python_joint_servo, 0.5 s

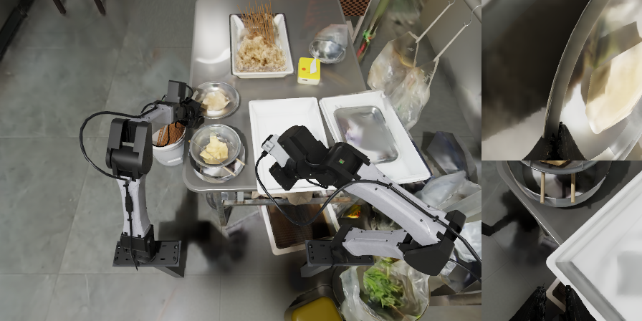R joints 51 67 73 -62 1 0, 182 -86 237, 35 41 -84, 77 -64 1, 15. L joints -10 124 87 -16 16 -72, 524 166 41, 51 -38 -77, 64 -43 63, 3. Camera -164 10 952, 47 0 -88, 0 -100 0
right.servo_j([0.893, 1.173, 1.271, -1.087, 0.018, 0.005])
right.gripper.move(0.015)
left.servo_j([-0.180, 2.172, 1.519, -0.279, 0.273, -1.249])
left.gripper.move(0.003)

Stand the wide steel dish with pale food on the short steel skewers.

right.gripper.move(0.016)
left.servo_j([-0.180, 2.146, 1.529, -0.273, 0.269, -1.252])
left.gripper.move(0.000)
